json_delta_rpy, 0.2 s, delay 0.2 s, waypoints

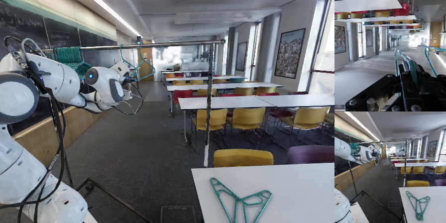R 552 285 658, 89 42 -17, -42 91 0, 9. Camera -49 -525 772, 71 64 -31, 66 -75 -3

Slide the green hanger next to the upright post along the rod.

{"arm": {"position": {"x": 0.2, "y": -0.4, "z": 0.1}, "rotation": {"roll": 0.2, "pitch": 0.2, "yaw": -0.2}, "grip": 0.50}}
